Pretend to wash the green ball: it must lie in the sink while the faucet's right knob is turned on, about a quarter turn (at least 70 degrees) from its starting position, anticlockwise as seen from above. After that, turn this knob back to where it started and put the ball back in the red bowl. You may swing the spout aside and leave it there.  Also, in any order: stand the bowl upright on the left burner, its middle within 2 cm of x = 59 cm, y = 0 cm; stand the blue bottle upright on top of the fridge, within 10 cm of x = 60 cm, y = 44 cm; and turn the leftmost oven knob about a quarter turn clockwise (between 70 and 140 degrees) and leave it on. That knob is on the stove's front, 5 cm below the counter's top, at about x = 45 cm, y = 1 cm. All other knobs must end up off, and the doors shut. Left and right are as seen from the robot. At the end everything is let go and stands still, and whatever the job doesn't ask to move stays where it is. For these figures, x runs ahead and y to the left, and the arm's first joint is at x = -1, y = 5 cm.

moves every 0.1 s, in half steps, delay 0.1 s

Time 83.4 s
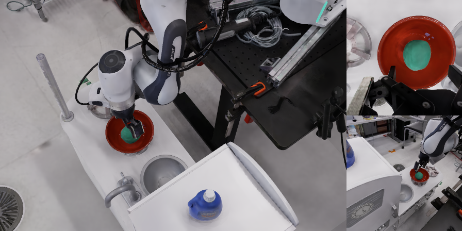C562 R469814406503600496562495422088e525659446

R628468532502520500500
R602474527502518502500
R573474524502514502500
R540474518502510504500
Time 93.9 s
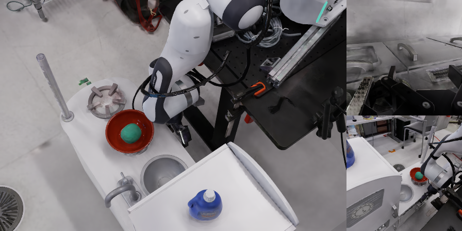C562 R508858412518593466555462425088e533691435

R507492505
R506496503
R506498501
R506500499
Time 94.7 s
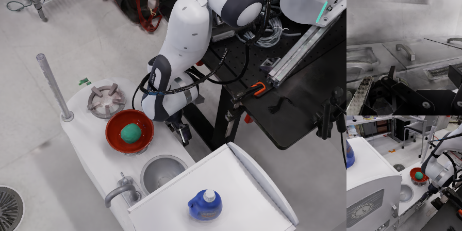C562 R508856413519592466554461425088e532689435

R504502500
R504502500
R504502500
R504502500
R503506508504500500500
R502510516510498501500
R503518524523498507500
R499524528534496514500
R493526529543496521500
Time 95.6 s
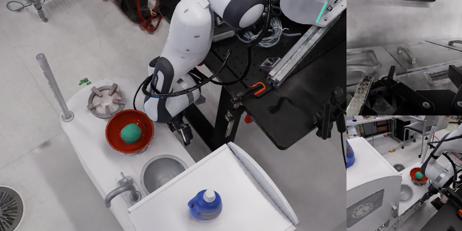C562 R510857414519594472554466423088e535689432

R487526528549496525500
R485518524547496525500
R481510524543498523500
R478482523530498519500
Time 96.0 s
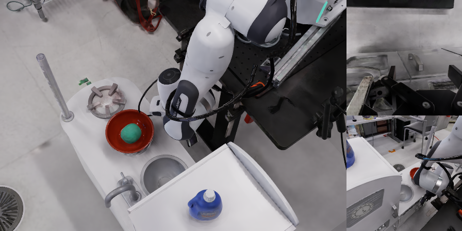C562 R512858416513599491557486419088e543690422

R472456521522498514500
R468432522513500507500
R464410518508500503500e492418487
R461400511
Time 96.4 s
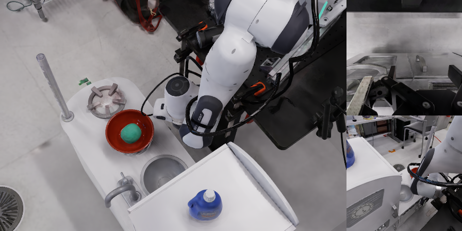C562 R512853417508600504559499419088e551687414

R464398502
R470416499
R476436499500502498500
R484462502
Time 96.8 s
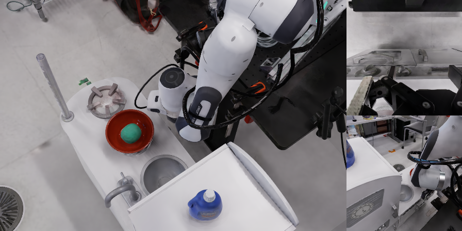C562 R507839417507600505558500419088e550675412

R488482503
R488494503
R486500502
R482500500
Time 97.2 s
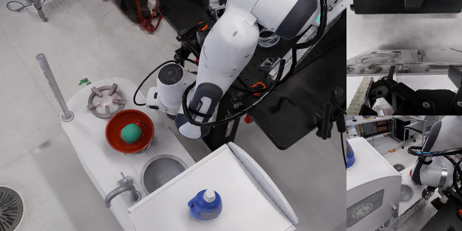C562 R508836418508599506558500418088e550671412

R482502500
R486502498
R489504493
R493504493
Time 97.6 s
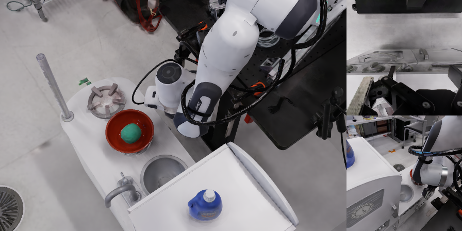C562 R506836418508600506558500418088e550671412

R495506494
R498506498
R500506502
R500506502
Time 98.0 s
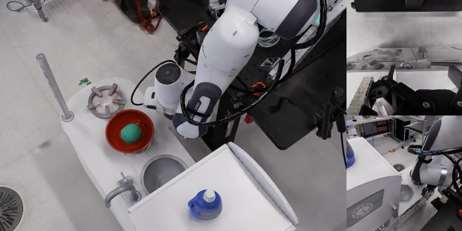C562 R506836417508600505558500418088e550671412

R500506502
R500506502
R500504502
hold
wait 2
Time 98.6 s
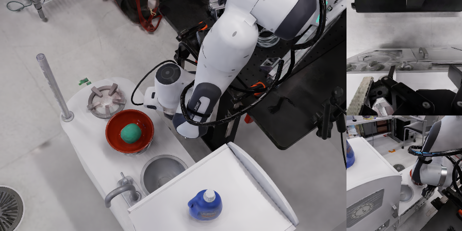C562 R506836418508600505558500418088e550672412

hold
hold
hold
hold
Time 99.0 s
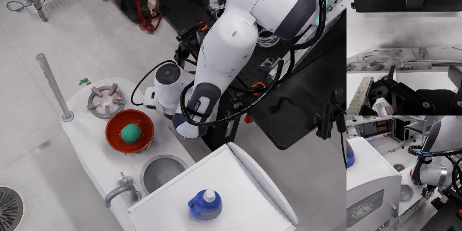C562 R506837418508600505558500418088e550672412

hold
hold
hold
hold
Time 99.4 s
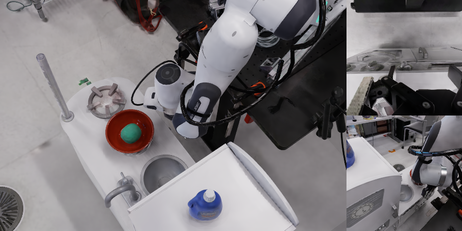C562 R506837418508600505558500418088e550672412

hold
hold
hold
hold
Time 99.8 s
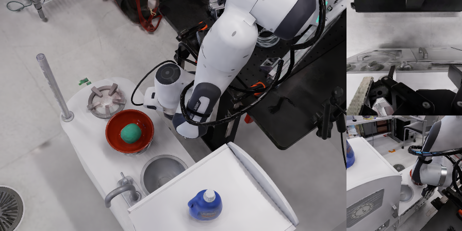C562 R506837418508600505558500418088e550672412

done
